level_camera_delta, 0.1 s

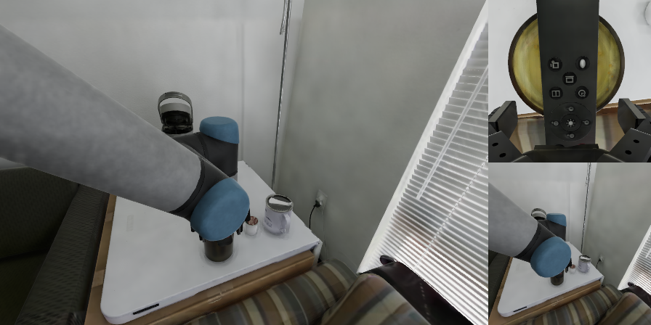R -41 416 390, 0 100 0, 95 0 30, 84. Camera 521, 2 46 89, 100 -4 0

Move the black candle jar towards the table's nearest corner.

R499519504500500500501
